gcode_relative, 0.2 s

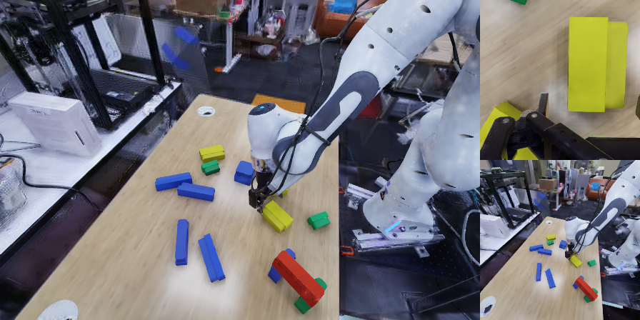R 402 67 39, -21 17 -96, 66 75 -1, 88. Camera 467 513 693, 7 -69 -72, -98 -16 5

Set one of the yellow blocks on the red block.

G91 G1 X-0.7 Y0.2 Z-4.6 A0.0 B0.0 C0.0 S87.3
